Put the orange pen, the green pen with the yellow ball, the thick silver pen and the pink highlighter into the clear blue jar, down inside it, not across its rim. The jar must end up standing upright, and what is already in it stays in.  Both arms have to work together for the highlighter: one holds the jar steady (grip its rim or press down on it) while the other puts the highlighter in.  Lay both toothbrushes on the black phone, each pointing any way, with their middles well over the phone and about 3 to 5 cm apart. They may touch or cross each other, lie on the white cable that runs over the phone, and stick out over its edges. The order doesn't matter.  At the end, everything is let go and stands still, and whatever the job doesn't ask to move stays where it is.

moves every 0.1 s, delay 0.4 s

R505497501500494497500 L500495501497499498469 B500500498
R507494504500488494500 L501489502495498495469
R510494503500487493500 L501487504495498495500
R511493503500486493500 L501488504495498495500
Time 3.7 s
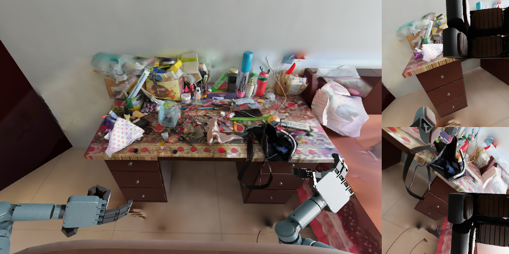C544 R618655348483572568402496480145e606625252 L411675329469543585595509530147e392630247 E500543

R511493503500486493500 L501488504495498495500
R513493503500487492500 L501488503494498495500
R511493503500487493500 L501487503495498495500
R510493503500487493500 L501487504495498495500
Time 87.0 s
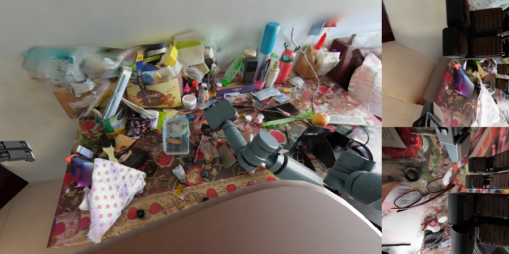C549 R530648385537592515494519402014e601626303 L382606304483596520548490587114e380612245 E478549

R509492512501504500500e498500501
R518486524503508501500e494500502
R528480534503511502500e493499502
R540476540503514502500e491498503
R550475542503517503500e490498504
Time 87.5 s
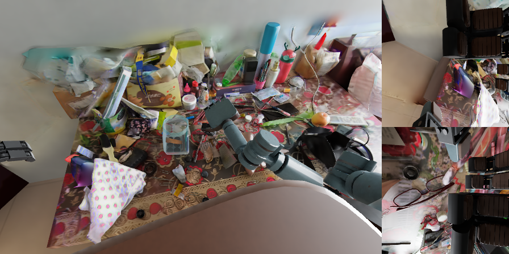C549 R531647387537592515493519402014e601625303 L382606304483596520548490587114e380612245 E478549

R560477542502519503500e489497505
R566482537500520502500e489496505
R571488531499521503500e489496505
R574495523498521503500e490496505
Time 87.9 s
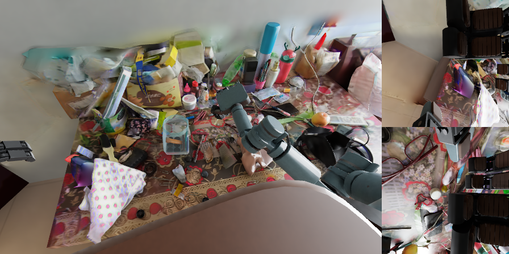C549 R546638402538592513474524406014e598625304 L382606304483596520548490587114e380612245 E478549

R576502516496520503500e491495505
R572509509494518504500e492495505
R567515501493517504500e493495505
R558519496493515503500e494495505
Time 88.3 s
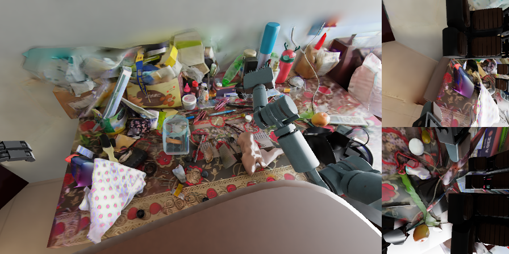C549 R577630416537593502446523419014e594623306 L382606304483596520548490587114e380612244 E478549

R548520493493513503500e495496505
R537518492494510503500e496496504
R525514493496507503500e497498503
R514509496497504502500e499499502
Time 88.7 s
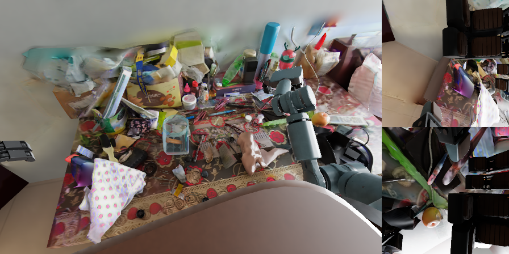C549 R607634419531594484425514435014e591621309 L382606304483596520548490587114e380612244 E478549

R505504499e499499501
hold
hold
hold
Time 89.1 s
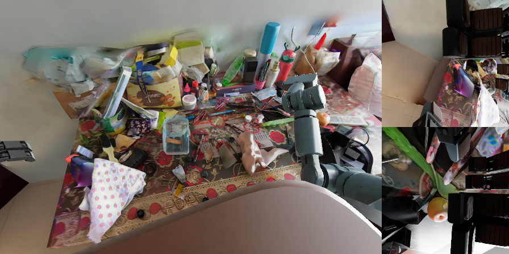C549 R621640415525593473417506445014e589619310 L382606304483596520548490587114e380612244 E478549

hold
R500506500500499501500
R499512500499499502500
R499515499498499502500
R500515499498498502500
R500514499
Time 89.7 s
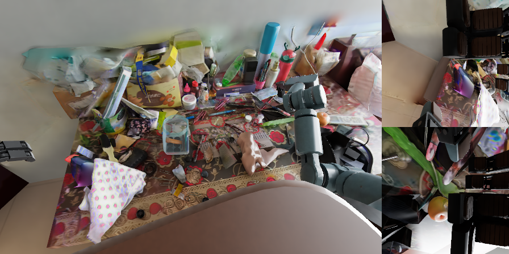C549 R622641416524593473417505445014e589619310 L382606304483596520548490587114e380612244 E478549

R500514499499499502500
R499514500498499502500
R500510500
R500506500
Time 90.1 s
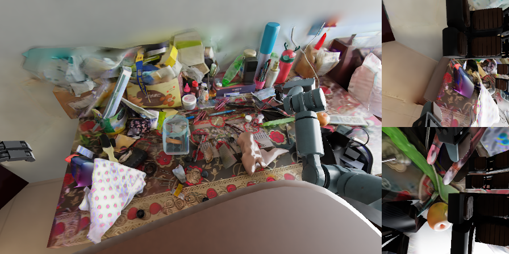C549 R621647416521593472418502443014e590620310 L382606304483596520548490587114e380612244 E478549

R501507500
R498504498500500500510
R497500496500500500510
R499497498500500500514
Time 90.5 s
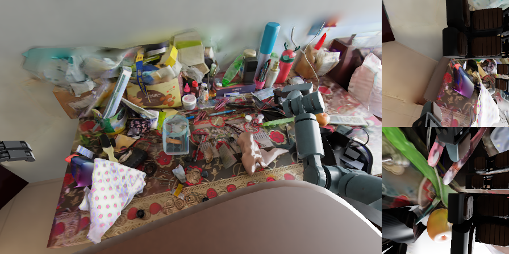C549 R621652415520593470418499442014e591620309 L382606304483596520548490587114e380612244 E478549

R501496500500500500512
R500498501500500500506
R500500500
R500494500
